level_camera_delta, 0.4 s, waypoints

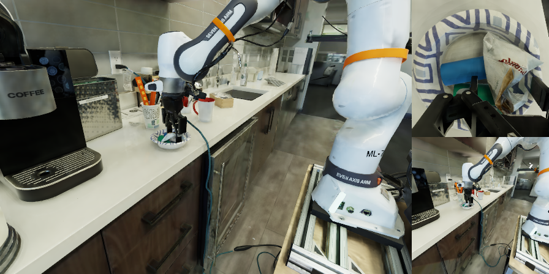R -104 309 674, 0 100 -1, 60 -1 -80, 66. Camera 351, 2 41 91, 100 -5 0

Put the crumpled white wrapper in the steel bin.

R502498501500502500495
